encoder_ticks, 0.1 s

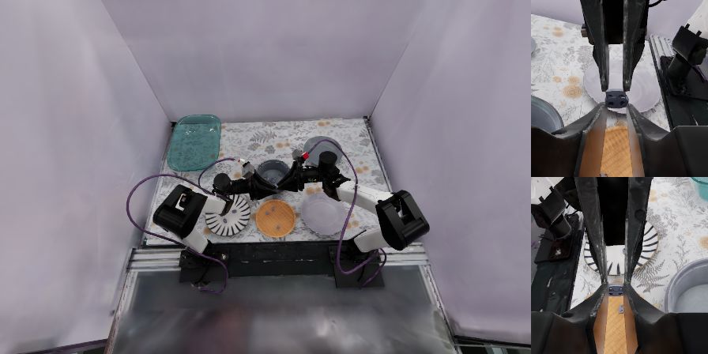R joints 28 82 38 35 -63 7, 228 -8 198, -3 100 -8, 96 0 -26, 15. L joints -28 92 24 81 60 -24, 221 16 177, 4 -99 10, -97 -2 23, 21. Camera -179 38 941, 51 1 -86, -2 -100 -2
2364,2978,2484,2442,1330,2132,15,1733,3096,2323,2966,2734,1772,21

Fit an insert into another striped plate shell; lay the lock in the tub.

2365,2984,2491,2431,1326,2125,0,1735,3103,2326,2979,2739,1766,0
